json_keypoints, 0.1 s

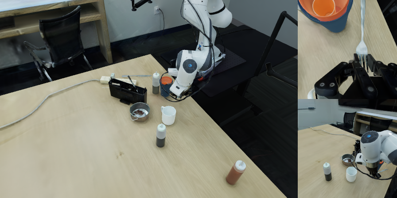R 389 229 74, -15 -32 -93, -89 46 -2, 25. Camera 1013 934 964, -36 -61 -70, -86 50 0
{"arm": {"points": [407.6, 267.4, 186.3, 409.6, 218.2, 74.6, 369.3, 238.9, 73.9]}}

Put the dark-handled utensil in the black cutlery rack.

{"arm": {"points": [405.1, 259.3, 243.0, 399.2, 221.4, 128.8, 381.1, 231.0, 128.4]}}
